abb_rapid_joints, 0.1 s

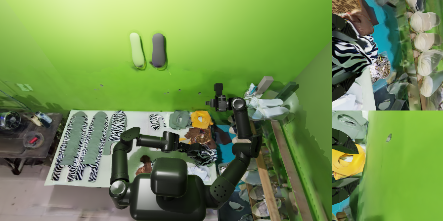R joints -83 -42 45 -67 -123 81 -62, 625 -299 279, 56 5 -82, 9 -100 0, 52. L joints 102 167 80 -103 62 26 -4, 301 -263 83, -5 -82 -57, -99 13 -10, 66. Camera -91 15 1328, 52 1 -85, 3 -100 1
T_ROB_R: MoveAbsJ [-83.1,-42.5,44.7,-66.8,-122.6,81.4,-61.6], vmax, fine, tool0;
T_ROB_R: g_MoveTo 51.7;
T_ROB_L: MoveAbsJ [102.3,166.7,79.7,-103.1,62.4,25.6,-3.7], vmax, fine, tool0;
T_ROB_L: g_MoveTo 65.7;

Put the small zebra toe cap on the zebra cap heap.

T_ROB_R: MoveAbsJ [-83.1,-42.5,44.7,-66.9,-122.8,81.5,-61.9], vmax, fine, tool0;
T_ROB_R: g_MoveTo 53.1;
T_ROB_L: MoveAbsJ [105.5,170.7,80.8,-98.3,60.9,25.9,-2.7], vmax, fine, tool0;
T_ROB_L: g_MoveTo 62.6;
